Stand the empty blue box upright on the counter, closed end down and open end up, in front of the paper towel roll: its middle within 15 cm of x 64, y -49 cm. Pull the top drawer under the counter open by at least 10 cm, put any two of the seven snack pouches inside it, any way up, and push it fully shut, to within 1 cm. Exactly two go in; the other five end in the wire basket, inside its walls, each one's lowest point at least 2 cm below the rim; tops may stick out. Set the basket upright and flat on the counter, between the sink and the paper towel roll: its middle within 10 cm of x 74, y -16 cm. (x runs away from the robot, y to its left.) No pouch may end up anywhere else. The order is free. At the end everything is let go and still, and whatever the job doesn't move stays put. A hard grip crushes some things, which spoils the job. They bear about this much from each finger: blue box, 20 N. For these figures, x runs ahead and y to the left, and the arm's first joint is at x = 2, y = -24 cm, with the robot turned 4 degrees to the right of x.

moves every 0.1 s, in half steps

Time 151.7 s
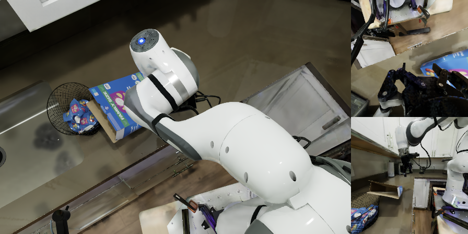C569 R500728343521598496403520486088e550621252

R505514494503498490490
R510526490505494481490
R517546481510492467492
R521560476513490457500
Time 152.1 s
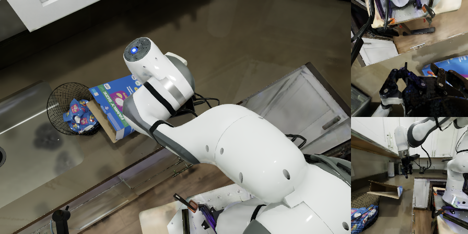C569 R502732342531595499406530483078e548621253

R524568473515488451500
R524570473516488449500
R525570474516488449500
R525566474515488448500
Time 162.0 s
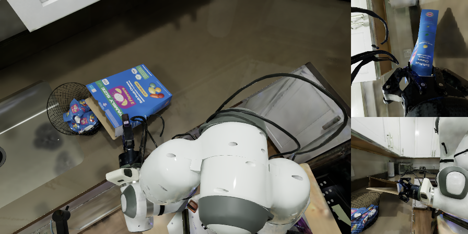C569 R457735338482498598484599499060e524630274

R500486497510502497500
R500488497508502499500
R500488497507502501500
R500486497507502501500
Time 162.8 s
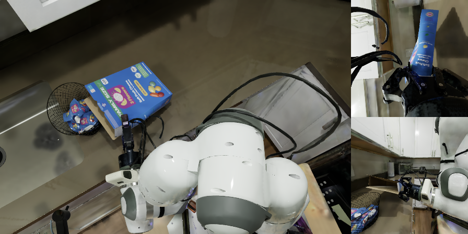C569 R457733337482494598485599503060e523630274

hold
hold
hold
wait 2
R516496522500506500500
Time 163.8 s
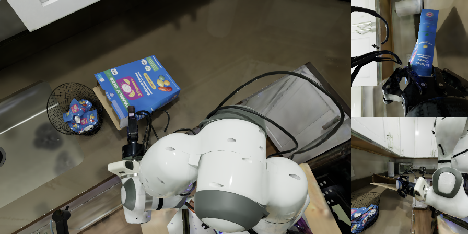C569 R463732346492493599485599506060e523630276

R552480576498520499500
R552480576498520499500
R547480570497518500500
R551480572497518500500
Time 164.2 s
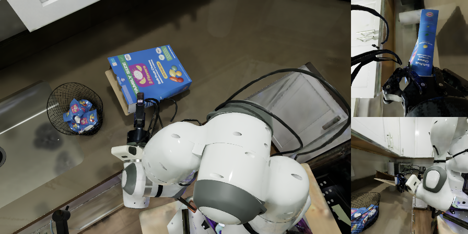C569 R470730357502491600487599509060e525630278

R552482576494520501500
R549482571494518501500
R551486575494518501500
R552490576495518504500
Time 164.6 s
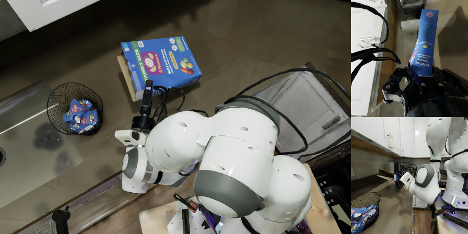C569 R478728367513491599488599511060e526630281

R547496570495516504500
R551506572494518505500
R550516576494518505500
R545524570494516505500
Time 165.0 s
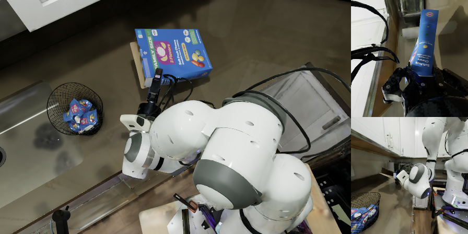C569 R486727377523491597488598512060e528631284

R545530575492518507500
R546534578492518507500
R541530575492516507500
R543532579494518508500
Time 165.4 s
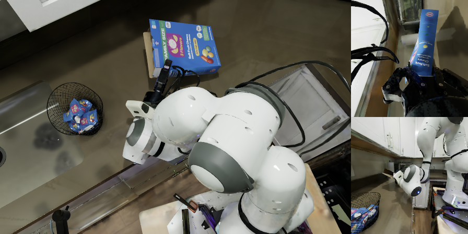C569 R494729386533492594487598513060e527634290

R546532581494518508500
R540530576494516508500
R543532579494516508500
R546532581494518508500
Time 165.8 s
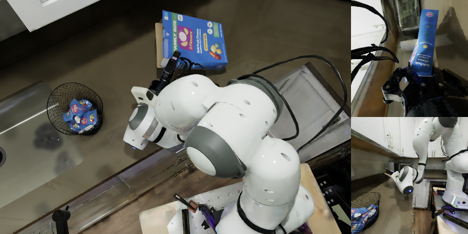C569 R501732396543493590487598514060e527637297

R542530576494516508500
R546530578493516512500
R550532579493518515500
R536526561493514515500
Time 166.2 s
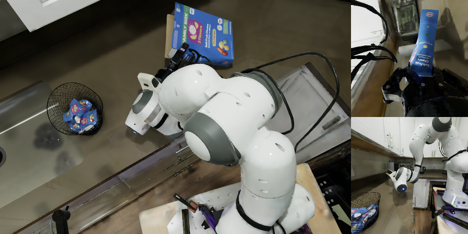C569 R509735406551495586485598515060e528641302

R528522542494508518500
R520520523494502524500
R520514513496500528500
R522508507497498533500
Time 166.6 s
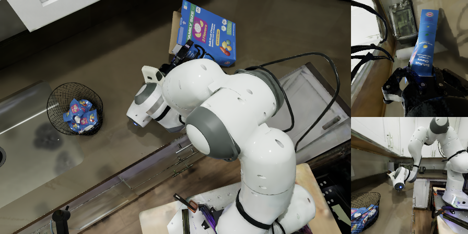C569 R512738410554500584479597514060e529642304

R530492503498498539500
R537478501500498543500
R546462496500496546500
R551452489500496548500
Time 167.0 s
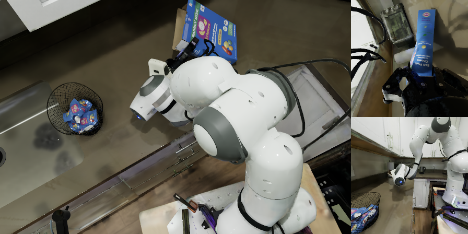C569 R517737413554509584463592514060e533638301

R553450483500496548500
R554448479500496548500
R554452476500496548500
R557458476500496548500
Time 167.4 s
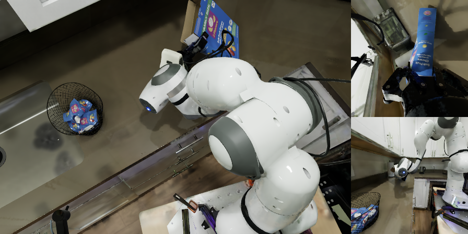C569 R523730414551519584445582515060e540631292

R558464474500496548500
R560468475500496548500
R560470475499496547500
R558470477500496546500
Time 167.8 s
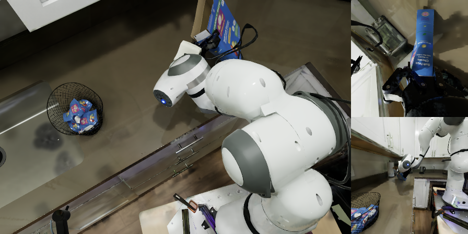C569 R531726413546530584428568515060e545626283

R557474476502494547500
R556478477503494545500
R555484474503494545500
R555488474501496544500
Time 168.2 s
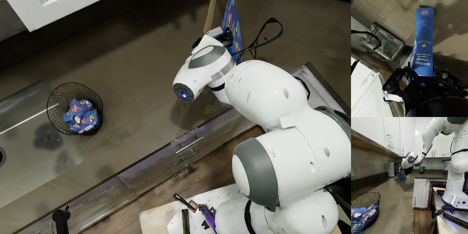C569 R539722413538538584416552515060e549624277

R555490474500496546500
R554490473500496546500
R552494475500496546500
R547496476500496543500
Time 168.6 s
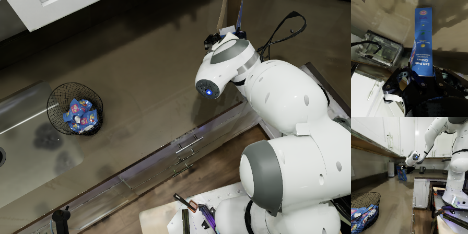C569 R548721413529544585407533515060e552623273

R533498477499498534500
R526500480497498530500
R519500482496496528500
R518502483498496526500
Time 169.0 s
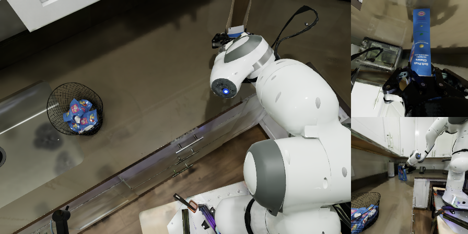C569 R552721412523547585403521515060e554622272

R521502483499496524500
R515502484498498519500
R513504483495498519500
R513504483495498519500
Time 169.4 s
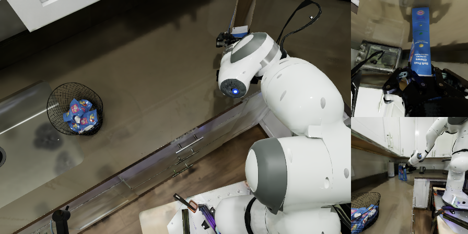C569 R554720412520547586402514515060e555622272

R518504483494496521500
R515504484495496516500
R512506484496498512500
R505508484494498508500
